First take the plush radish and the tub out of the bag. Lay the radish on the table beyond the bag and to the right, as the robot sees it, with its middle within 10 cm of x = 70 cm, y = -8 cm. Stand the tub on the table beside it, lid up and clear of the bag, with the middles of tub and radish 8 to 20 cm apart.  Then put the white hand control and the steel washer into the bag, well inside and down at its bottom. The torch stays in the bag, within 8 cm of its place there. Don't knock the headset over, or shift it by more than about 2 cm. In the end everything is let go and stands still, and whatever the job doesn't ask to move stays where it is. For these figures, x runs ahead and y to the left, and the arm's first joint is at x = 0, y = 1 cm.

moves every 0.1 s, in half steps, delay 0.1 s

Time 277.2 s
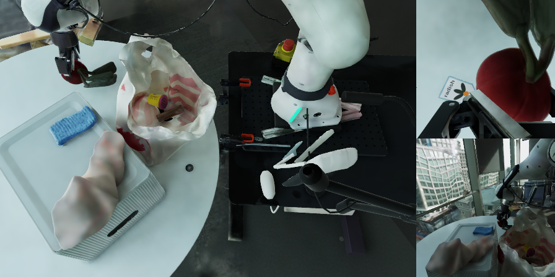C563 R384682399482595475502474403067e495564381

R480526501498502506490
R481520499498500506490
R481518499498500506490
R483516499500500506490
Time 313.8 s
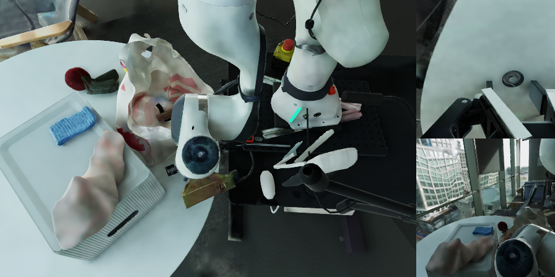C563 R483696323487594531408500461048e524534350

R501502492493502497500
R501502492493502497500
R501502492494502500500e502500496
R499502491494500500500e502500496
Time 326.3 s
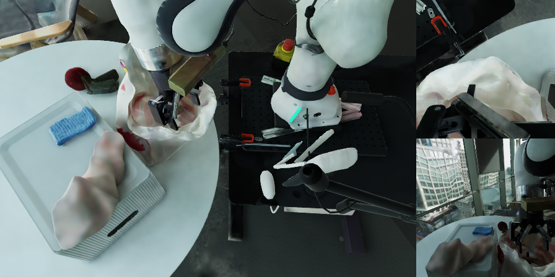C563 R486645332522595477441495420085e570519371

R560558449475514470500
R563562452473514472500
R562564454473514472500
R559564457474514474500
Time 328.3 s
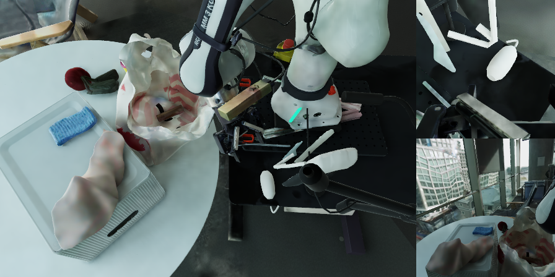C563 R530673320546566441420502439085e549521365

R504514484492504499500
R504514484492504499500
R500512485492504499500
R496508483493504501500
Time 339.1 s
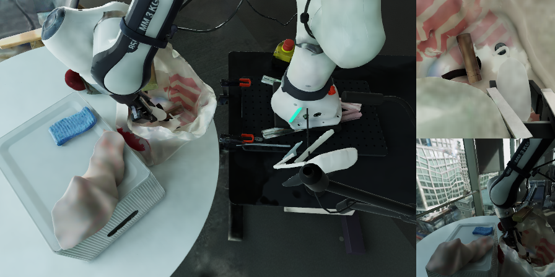C563 R459669350533594505518499402040e528529362

R522582535504494495490
R519562534502494494490
R513556531502494494490
R508550529502496496490
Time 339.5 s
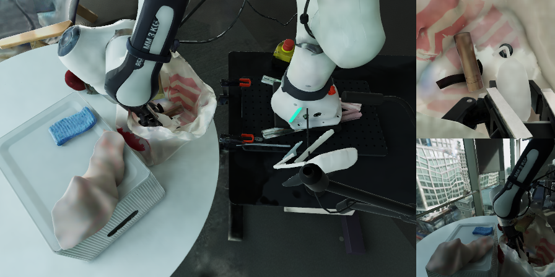C563 R462678351534594506519499402040e524532361

R506548526502496496490
R507542525502496496490
R504540523502496494490
R500536522502496494490
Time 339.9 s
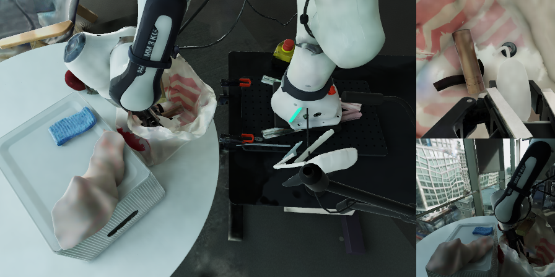C563 R462683352533594506519499402040e521534361

R497534523502496494490
R494538521502496494490
R492544520502496494490
R492544520502496494490
R494542521502496494490
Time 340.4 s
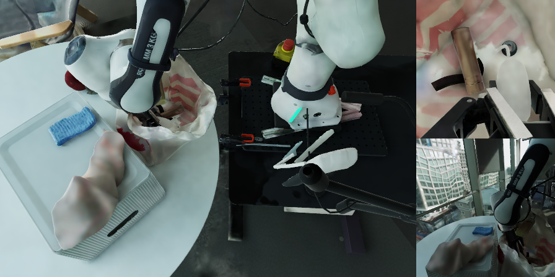C563 R461684351534594506519499402040e520534361

R495538522502496496490
R497536523
R499534523
R502532522502496494490
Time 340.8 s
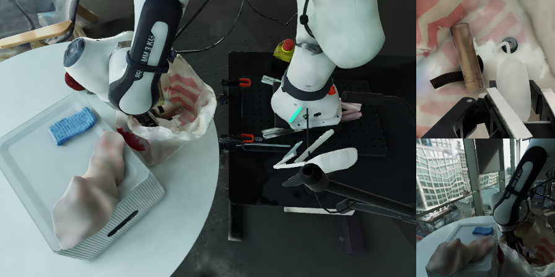C563 R460685351534594506519499402040e519535360

R504528523502496494490
R504526521502496494490
R506524522502496496490
R506524522502496496490
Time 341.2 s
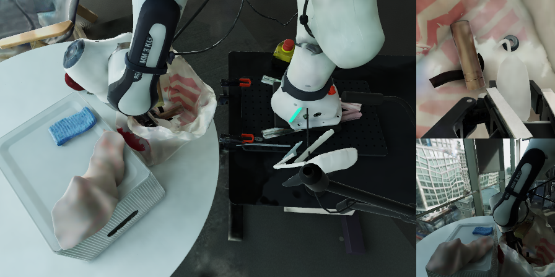C563 R460686351534594506519499402040e518536360

R506522522502496496490
R505520519
R502512512
R497502503
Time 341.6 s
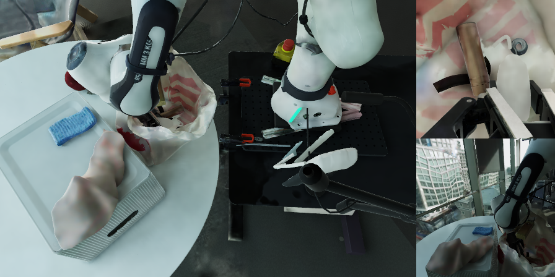C563 R461689354535593507520499402040e516537361

R496498498
R496496498
R496496498
R496496498502500501514
R496496498502500501514
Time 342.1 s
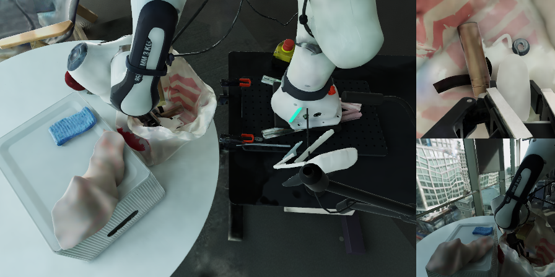C563 R461689354536593507521499402040e516538361

R496496498502500501514
R499498497500502500508
R501496498
R503496499
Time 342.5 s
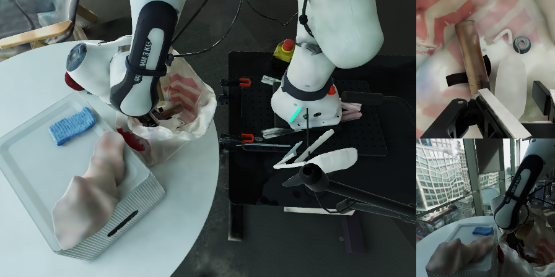C563 R460689354535593507521500402054e516538361

R503496499
R503496497
R503496497
R503496497
R503496497
R503496497
R503496497
R503496499
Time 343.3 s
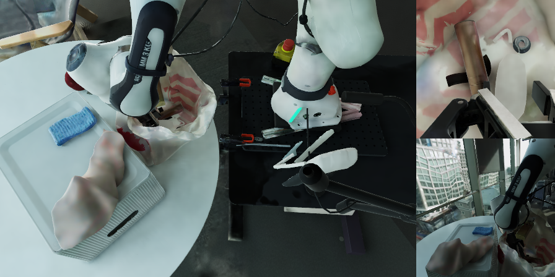C563 R460689354535593507521500402054e516538361

R503496499
R503496497
R503496497
R503496499
R503496499
R503496499
R504496500
R504496500
R504498500
R504498500
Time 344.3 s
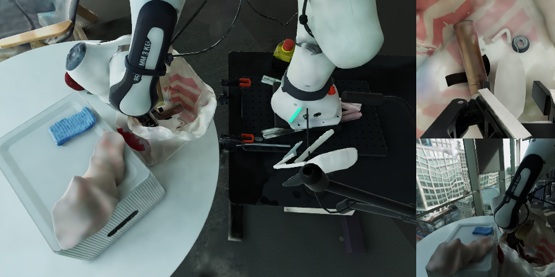C563 R460689354535593507520500402054e516538361

hold
hold
hold
R492468499
R482438497
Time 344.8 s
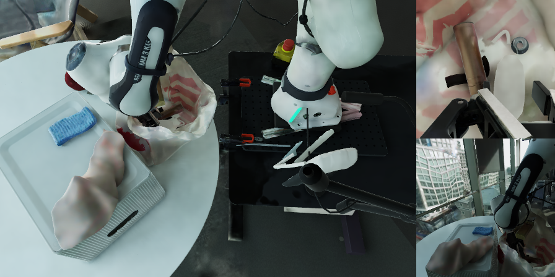C563 R461689354535593507520500402054e517537361

R472394495502502501500
R464360494501506503500
R469342496502518505500
R477334497501528509500
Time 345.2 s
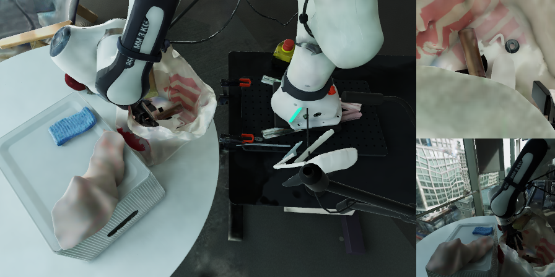C563 R458675353536593506519500402054e523533362

R489336500503538510500
R496338505503542510500
R499342508503544510500
R499342508502544512500
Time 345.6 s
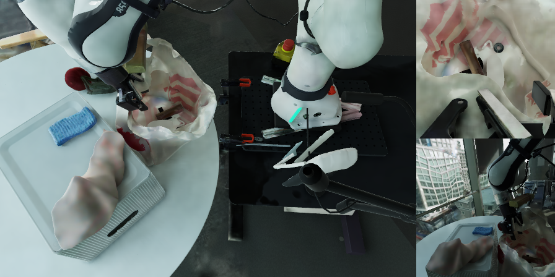C563 R457650352533595501502501400054e537525365

R499344508502544512500
R497342507503544510500
R494342508503544510500
R493342508503546510500
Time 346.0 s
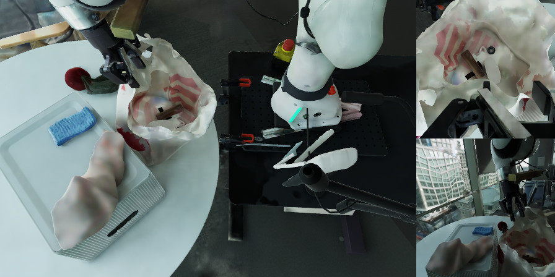C563 R458626352527596496481501402054e552520369

R490392509501534507500
R488440508500522504500
R486484507502512501500
R484506508501506498500
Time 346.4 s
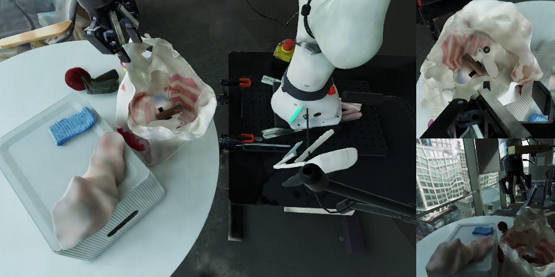C563 R459608352522597492467500406054e561519370

R482512508
R482512508
R482510506
R481504503
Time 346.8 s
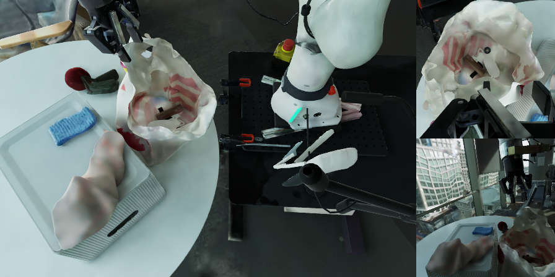C563 R459609353523597492465500406054e561519370

R485500500
R487496499
R494496498
hold
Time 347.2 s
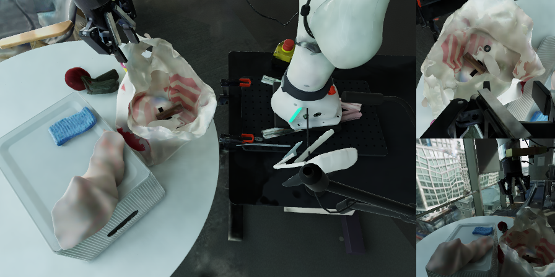C563 R457609353523597492464501407054e558519370

hold
hold
R504500500
R504500500
R504500500
R504500500
R504500500
R504500500
R504500500
R504500500
R504500500
R504500500
R504500500
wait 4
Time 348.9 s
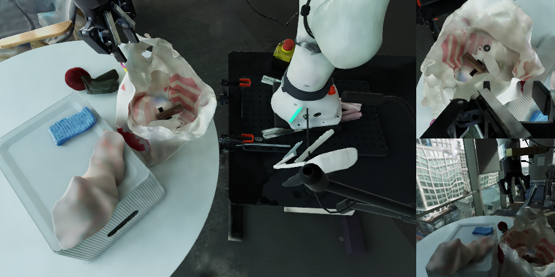C563 R457609353523597492464500407054e559519370

hold
hold
hold
hold
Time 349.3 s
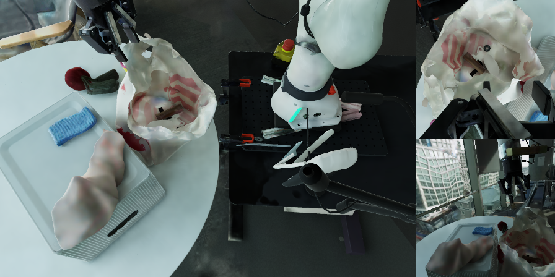C563 R457609353523597492464500407054e559519370

hold
hold
hold
hold
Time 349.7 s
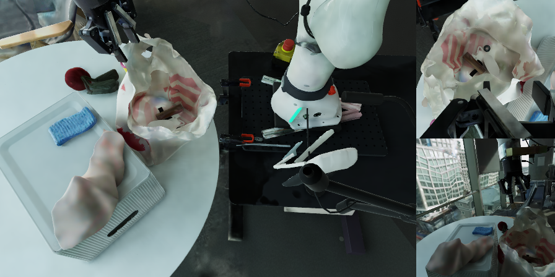C563 R457609353523597492465500406054e559519370

done
